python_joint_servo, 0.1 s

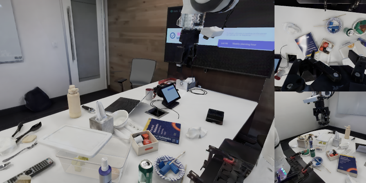R joints -4 -35 -5 -145 -8 114 -8, 376 -86 510, 6 -8 -99, -1 100 -9, 88. Camera 89 543 646, 62 -71 -34, -75 -67 3
arm.servo_j([-0.078, -0.607, -0.088, -2.524, -0.138, 1.993, -0.132])
arm.gripper.move(0.088)

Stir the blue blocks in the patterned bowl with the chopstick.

arm.servo_j([-0.088, -0.564, -0.103, -2.534, -0.119, 2.012, -0.089])
